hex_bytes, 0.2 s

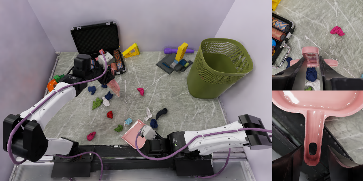R 119 818 142, -31 92 24, 60 -1 80, 45. L -115 640 481, 66 45 61, 68 0 -74, 22. Camera 858, 2 86 52, 100 -2 0

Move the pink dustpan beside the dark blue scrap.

80B8047FF7ED9607FE7B67918836FD6CE7C689DFFF
